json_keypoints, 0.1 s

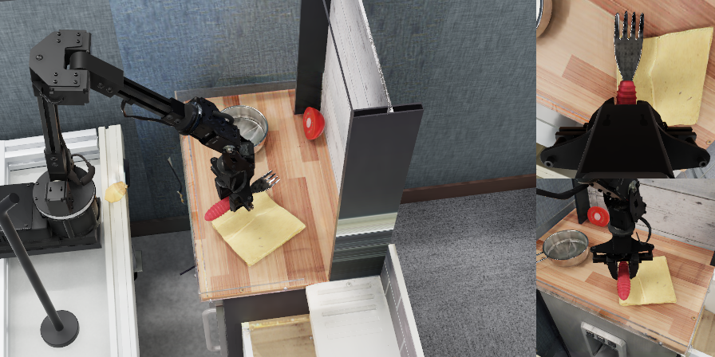R 258 -9 56, -1 1 -100, 53 -85 -1, 21. Camera 228 -722 1176, 7 55 -83, 99 -12 0
{"arm": {"points": [259.2, -9.9, 176.2, 247.7, 8.2, 56.4, 269.0, -26.3, 56.0]}}

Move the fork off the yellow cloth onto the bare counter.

{"arm": {"points": [255.7, 35.2, 162.9, 250.0, 44.6, 43.0, 260.5, 27.5, 42.8]}}
